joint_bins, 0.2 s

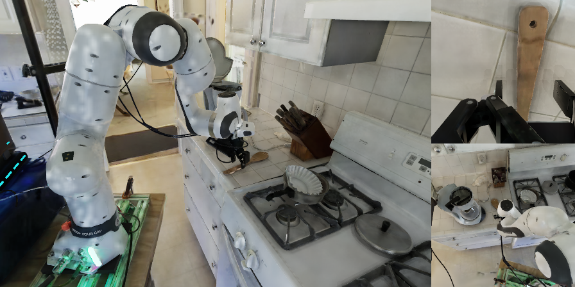R joints 21 21 16 -131 -25 166 23, 449 381 28, 21 15 -97, -61 79 0, 60. Camera 319 -494 611, 3 88 -48, 100 -2 2

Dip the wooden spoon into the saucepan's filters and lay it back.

130 130 126 128 126 130 130 177
